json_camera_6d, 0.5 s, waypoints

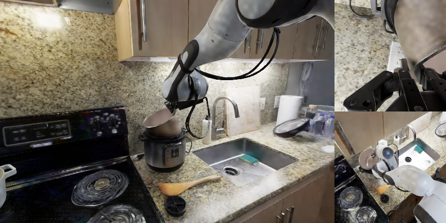R 33 -7 907, -17 59 79, -87 29 -40, 15. Camera 675, -2 -97 -24
{"arm": {"position": [0.033, -0.007, 0.907], "rotation": [0.467, 0.754, -0.463, -0.868, 0.291, -0.403], "gripper": 0.015}}

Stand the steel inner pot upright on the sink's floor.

{"arm": {"position": [0.055, -0.049, 0.893], "rotation": [0.269, 0.841, -0.469, -0.883, 0.021, -0.469], "gripper": 0.000}}
